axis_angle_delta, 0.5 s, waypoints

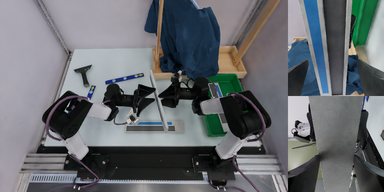R 257 -50 189, 8 100 -1, -2 -1 -100, 63. L 272 -13 185, -10 -100 0, -2 0 -100, 87. Camera -126 11 858, 51 2 -86, 1 -100 -2

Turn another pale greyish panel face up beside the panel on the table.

right position: 0.0 0.0 0.0; rotation: -0.28 0.96 0.01 0.1; gripper: 2.2
left position: 0.5 -0.5 0.4; rotation: -0.07 0.85 0.52 0.5; gripper: 8.8
